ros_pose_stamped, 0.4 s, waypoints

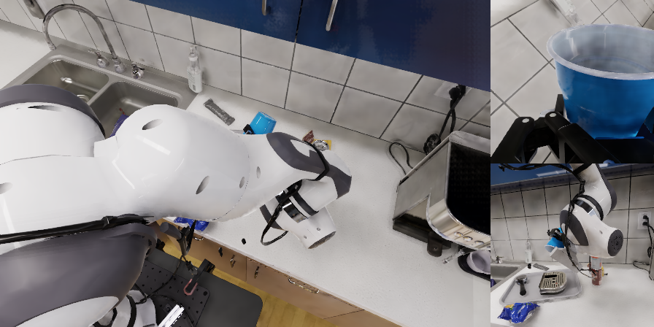R 542 -141 410, 71 70 -12, -47 58 66, 72. Camera 86 -300 1003, 49 21 -84, 39 -92 0
pose: {position: {x: 0.5415, y: -0.1413, z: 0.4097}, orientation: {x: -0.018, y: 0.747, z: 0.456, w: 0.484}}
gripper: {position: 0.0722}

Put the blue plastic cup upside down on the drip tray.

pose: {position: {x: 0.5555, y: -0.0903, z: 0.3533}, orientation: {x: -0.274, y: 0.684, z: 0.393, w: 0.550}}
gripper: {position: 0.0719}
